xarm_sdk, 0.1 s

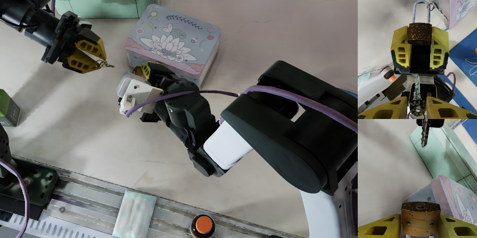R 262 109 64, 60 76 -24, 66 -29 69, 29. L 238 180 124, -9 -91 -42, 68 -36 64, 14. Camera -92 -70 701, 40 11 -91, 28 -96 0
right.set_servo_cartesian([261.6, 109.3, 63.5, 109.3, -42.8, 128.6])
right.set_gripper_position(268)
left.set_servo_cartesian([237.9, 180.2, 123.8, 122.9, 40.2, 17.0])
left.set_gripper_position(132)

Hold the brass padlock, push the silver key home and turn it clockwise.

right.set_servo_cartesian([264.8, 113.1, 73.5, 105.9, -45.8, 129.5])
right.set_gripper_position(0)
left.set_servo_cartesian([248.1, 170.6, 121.8, 119.5, 39.6, 15.8])
left.set_gripper_position(102)
